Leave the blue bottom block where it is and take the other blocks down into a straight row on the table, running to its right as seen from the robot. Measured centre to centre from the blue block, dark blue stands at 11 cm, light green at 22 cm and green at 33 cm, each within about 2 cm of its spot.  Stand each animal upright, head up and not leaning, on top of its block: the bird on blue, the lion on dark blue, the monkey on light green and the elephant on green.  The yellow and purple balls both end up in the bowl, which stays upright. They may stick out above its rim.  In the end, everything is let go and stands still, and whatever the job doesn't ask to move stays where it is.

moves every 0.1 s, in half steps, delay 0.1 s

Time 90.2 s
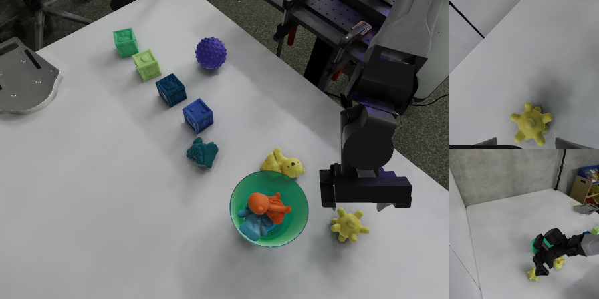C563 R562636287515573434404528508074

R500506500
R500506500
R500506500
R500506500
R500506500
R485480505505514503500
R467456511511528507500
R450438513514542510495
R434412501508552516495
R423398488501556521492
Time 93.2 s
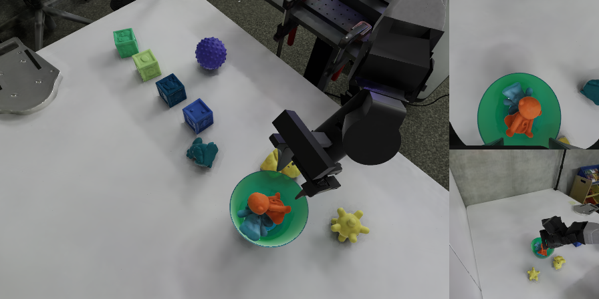C563 R529624296440574469453499588057

R486512497500508502500
R486512497500506502500
R486512497500506502500
R490512500
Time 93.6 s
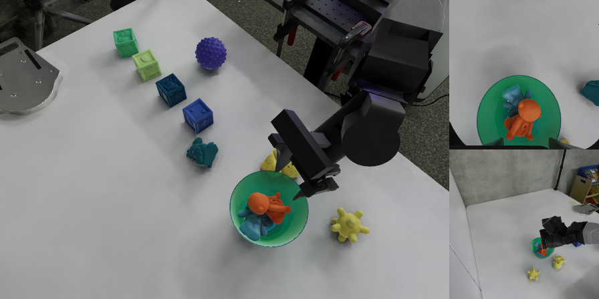C563 R528625295439574470455499589057

R494508501
hold
R499496498
R499496496
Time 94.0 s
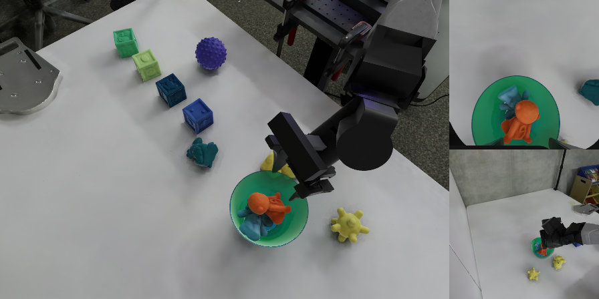C563 R527626296438573471456499590057

hold
hold
R501504502
R501504502
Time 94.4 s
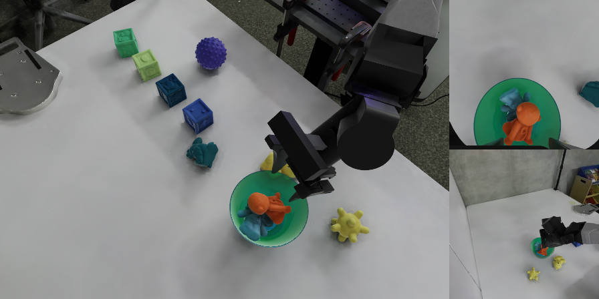C563 R526625295438573471457499590057

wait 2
R501502502
R489518495
R474534488502500499500
R461550484503498497500
R458554488505498495500
R469540491503496495500
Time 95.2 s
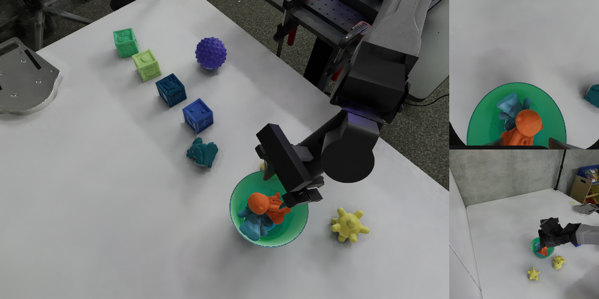C563 R522631293438573473458499591057

R482530488501494496500
R491522486499492498500
R495520485499492498500
R498522489500492498500
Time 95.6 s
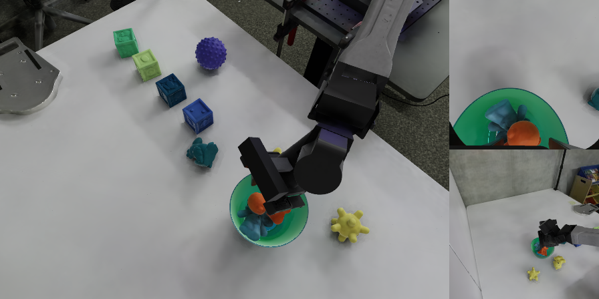C563 R518638293439575474459498591057

R498520491500494498500
R498516491498494500500
R498510489498494500500
R498510491498494500500
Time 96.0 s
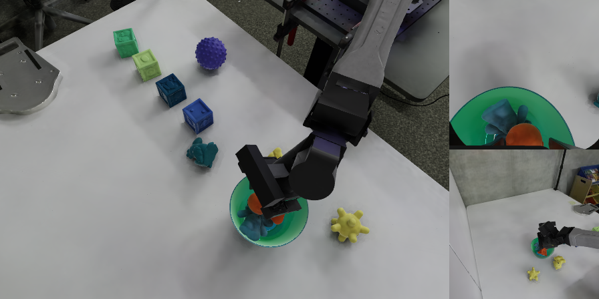C563 R517642292439575474459498591057

R499516494500494498500
R499516494500494498500
R501510494500494498500
R501502494499494498500
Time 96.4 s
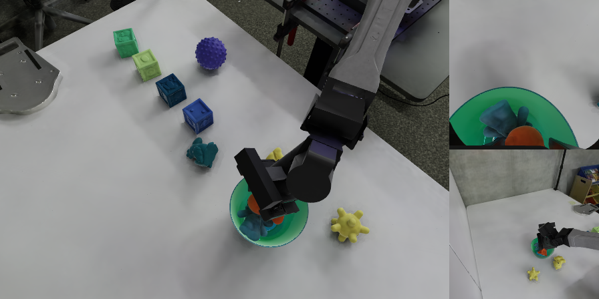C563 R516644292439575474459498591057

R500496492498494500500
R502494492498494500500
R502494492
R502494492
